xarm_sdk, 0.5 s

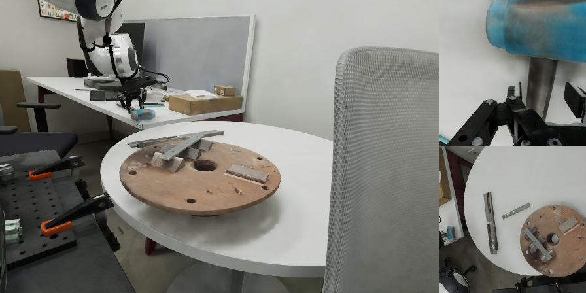R 514 658 27, 24 18 -95, -96 -10 -26, 49. Camera 150 -499 298, 57 75 -34, 81 -58 9
arm.set_servo_cartesian([513.7, 658.1, 27.1, -164.8, 8.8, -81.4])
arm.set_gripper_position(491)

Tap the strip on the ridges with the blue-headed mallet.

arm.set_servo_cartesian([517.4, 660.9, 20.9, -163.8, 9.8, -82.5])
arm.set_gripper_position(490)
